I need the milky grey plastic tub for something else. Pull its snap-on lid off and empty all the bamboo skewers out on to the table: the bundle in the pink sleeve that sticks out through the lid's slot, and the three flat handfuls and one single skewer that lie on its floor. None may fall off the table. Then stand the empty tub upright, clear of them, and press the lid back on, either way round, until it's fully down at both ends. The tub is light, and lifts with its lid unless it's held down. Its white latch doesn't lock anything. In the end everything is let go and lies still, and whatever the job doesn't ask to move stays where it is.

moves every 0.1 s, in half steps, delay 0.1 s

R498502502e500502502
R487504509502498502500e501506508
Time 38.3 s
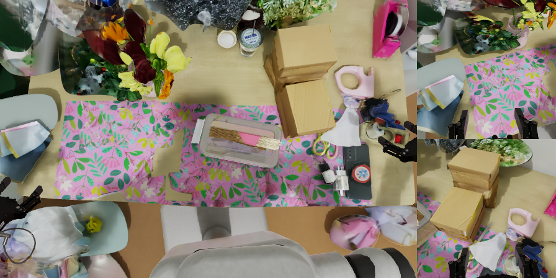C578 R610681288460559570587501549070e611673171 L392680257520558579597502474071e421663137

R472508520502494506500e505512516
R458512529503488508500e508518525
R447514536505486510500e509522533
R434516543505484512500e509526541
R420514548505482512500e512528549
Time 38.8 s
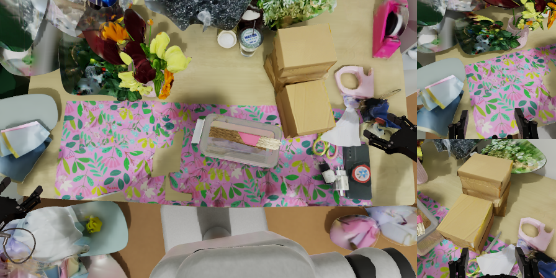C578 R600684294450554568583506556070e612676177 L392680257520558579597502474071e421663137

R408512549505478512500e512530555
R396512548505476512500e513528561
R390510548505474510500e513526565
R382508541505472508500e513524571
R379506537506472506500e512520573
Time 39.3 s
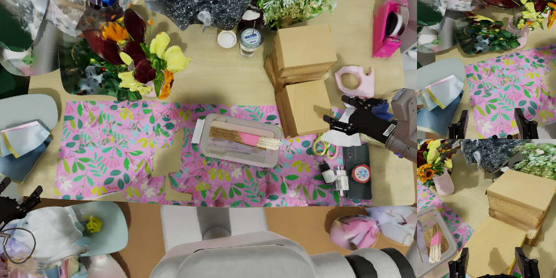C578 R575688306432546558569511572070e615683191 L392680257520558579597502474071e421663137

R375506528504470504500e512514575
R378508521504470500500e512508577
R383510513504472498500e512502575
R387514503504472496500e513496571
R398518496503472492500e511492569
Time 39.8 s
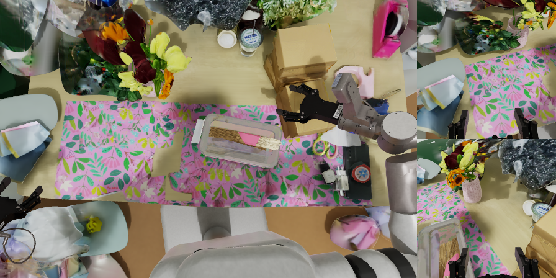C578 R544691311419543540549510587070e618685209 L392680257520558579597502474071e421663137

R408524491503474490500e511488567
R421526490503478490500e511484561
R433532487503480488500e510480555
R447534484503482486500e510478551
R459534485501484486500e509478545
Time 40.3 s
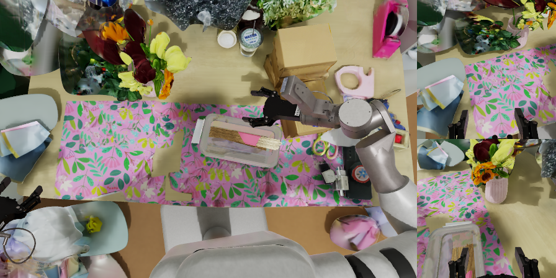C578 R523699308417550524530505595070e621682224 L392680257520558579597502474071e421663137

R469534486501486486500e507478539
R477532490503490488500e507478533
R485530491503492490500e508480527
R493526491501494490500e504484520
R496518496501496492500e503488516
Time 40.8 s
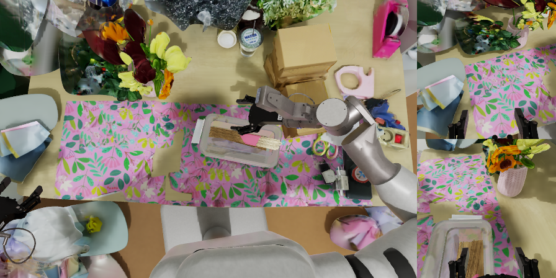C578 R517706305420557517521501598070e622677232 L392680257520558579597502474071e421663137

R498510500e501494510
R500506500e500496504
hold
hold
hold
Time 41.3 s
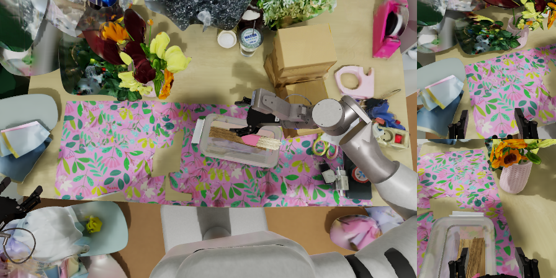C578 R516709304422560516520500598070e623676234 L392680257520558579597502474071e421663137

hold
R494508502500498500471
R486518503500498500471
R480520502498500500483
R478520502
R486512503
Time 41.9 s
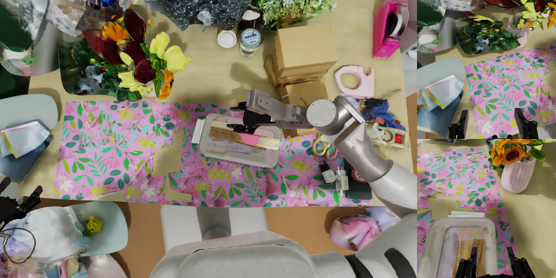C578 R513712304422560515519500598042e621678235 L392680257520558579597502474071e421663137

R488516501
R488522503
R486526501
R486526503
R490518503
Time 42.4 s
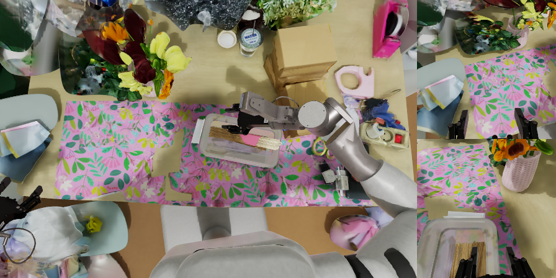C578 R510717305422560515519500598042e618681236 L392680257520558579597502474071e421663137

R496506502500500500460
R498500502502500500460
R498500500502500500472
R498500500500500500482
R500500500500498500482
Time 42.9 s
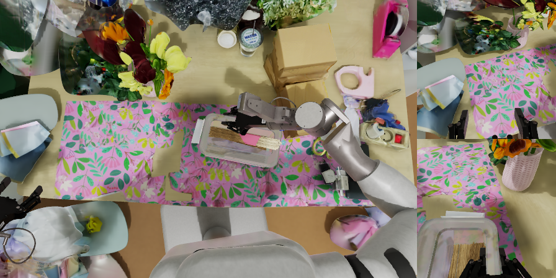C578 R509719305422560515519500598018e617682237 L392680257520558579597502474071e421663137

R500500500500498500482
R488500497500496500490
R478500494500492500490
R477498492500490500490
R480498494500492500490
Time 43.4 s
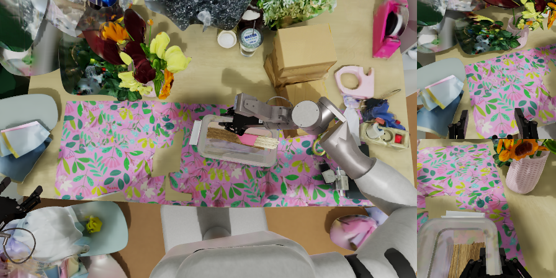C578 R507719304421560512515500599018e616682238 L392680257520558579597502474071e421663137

R480498494500492500490
R480498494500492500490
R482498495500494502490
R484498495500494502490
R486498495
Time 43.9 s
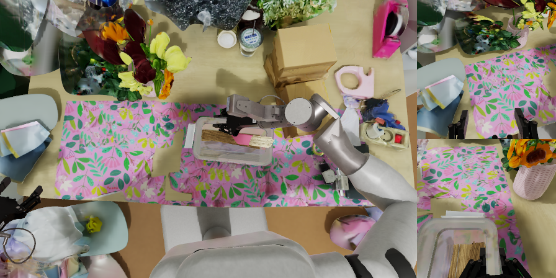C578 R502719303421560508510500600018e613683241 L392680257520558579597502474071e421663137

R488498497500496500490
R488498497498494500490
R490498497
R492498499
R492498497500496500490
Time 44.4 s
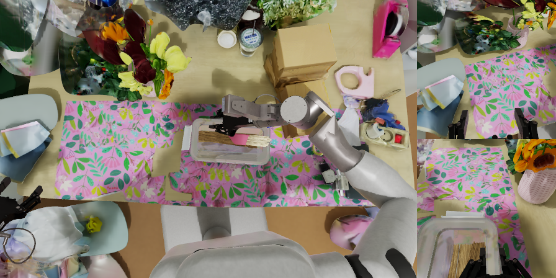C578 R500719302420560505506500600018e611684243 L392680257520558579597502474071e421663137

R492498497
R492498497
R492498497500496500490
R492498497
R492498497
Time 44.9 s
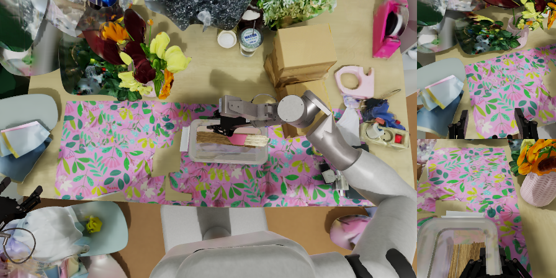C578 R498719302421561503504500600018e610684245 L392680257520558579597502474071e421663137

R492498497500496502490
R494498498
R494498498
R492498497500496500490
R492498497
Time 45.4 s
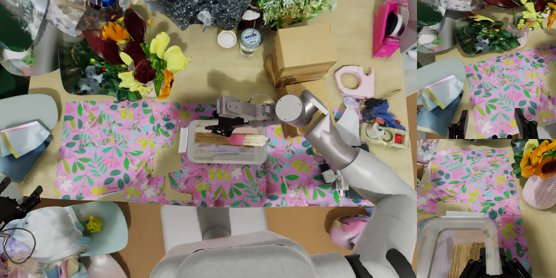C578 R497719301420560502502500600018e609685245 L392680257520558579597502474071e421663137

R494498500
hold
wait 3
L502500502e500502502
L508504507502502498500e498506504
L515508513502504494500e495514510
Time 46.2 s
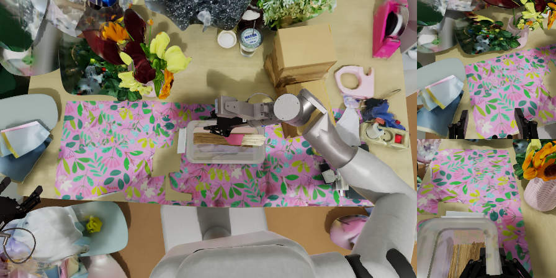C578 R496719301420560501501500600018e608685246 L393680257520558579597501474071e421664138

L523510520503506492500e493522515
L530512528505508490500e490530521
L539512535507510487500e490534525
L549514542507514485500e488538531
L557514547507516485500e485542539
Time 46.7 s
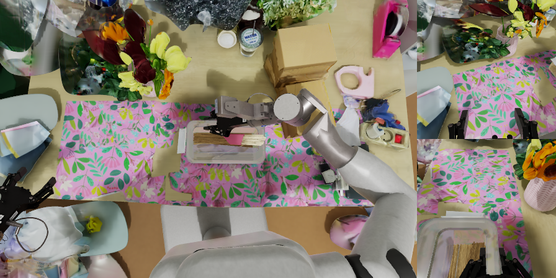C578 R496719301420560501501500600018e608685246 L400683264530553579594495467071e419670143

L566510553509518485500e484546545
L576506556509522485500e482546551
L586504557509526485500e479546559
L592500557509528487500e479544565
L600496558507530489500e476540570
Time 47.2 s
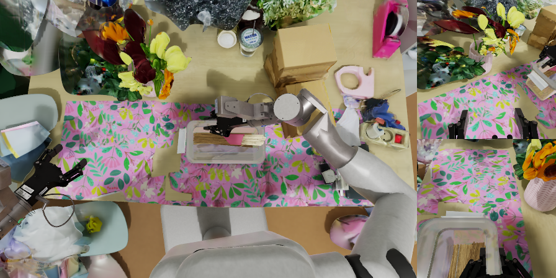C578 R496719301420560501501500600018e608685246 L419686277551542575585486450071e415681155

L608490555507532490500e476536576
L613488549507534492500e478532579
L615488543506536494500e478526583
L616488535506536498500e475518584
L616488527506536504500e475510586
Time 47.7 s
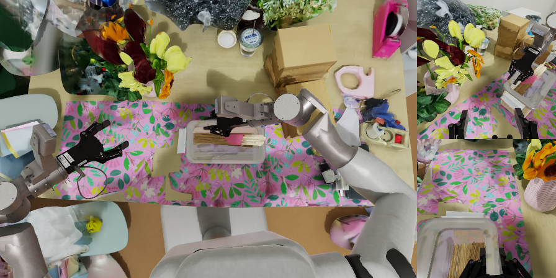C578 R496719301420560501501500600018e608685246 L447684289574534558566484426071e409689174

L613492519505538508500e475504588
L608496510503538510500e475496590
L598502504503536514500e475488586
L589508497503534518500e475480584
L577514494502532520500e476474580
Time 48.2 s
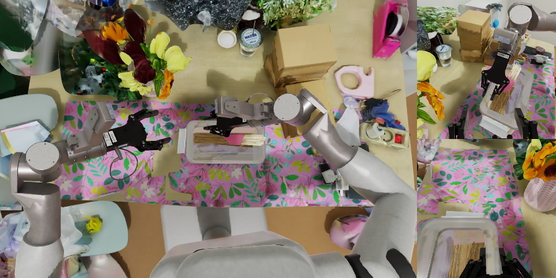C578 R496719301420560501501500600018e608685246 L474684292585540533540491409071e403688196

L565522489502532522500e478468577
L553528488500528526500e478464573
L539532489500524528500e481460567
L525536488502522528500e481456559
L511540489500520530500e482454553
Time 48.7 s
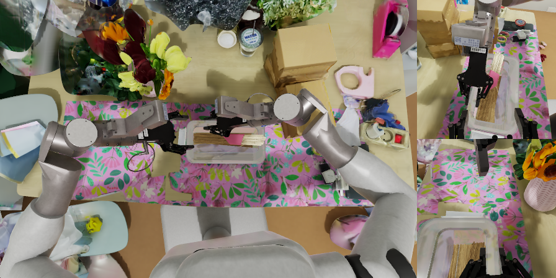C578 R496719301420560501501500600018e608685246 L488691289580559513517498402071e397680213

L501540492500518530500e484454547
L492538495500514528500e485454541
L482538497500510528500e485454533
L476536498500508526500e488456527
L472532500500508524500e488460523
